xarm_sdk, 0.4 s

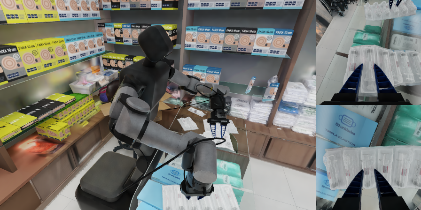R 368 -395 18, -7 20 -98, 94 35 1, 29. L 434 -10 70, 16 -63 -76, -97 -25 0, 32. Camera 378 -844 693, -31 82 -48, 94 35 0
right.set_servo_cartesian([367.7, -394.6, 18.4, 179.6, -11.9, 110.6])
right.set_gripper_position(244)
left.set_servo_cartesian([434.2, -9.8, 70.1, 179.6, -40.3, -75.2])
left.set_gripper_position(263)

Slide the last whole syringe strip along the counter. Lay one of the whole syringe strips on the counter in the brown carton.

right.set_servo_cartesian([367.8, -394.6, 18.5, 179.6, -11.9, 110.6])
right.set_gripper_position(0)
left.set_servo_cartesian([429.9, -9.3, 129.4, 180.2, -41.6, -74.0])
left.set_gripper_position(0)
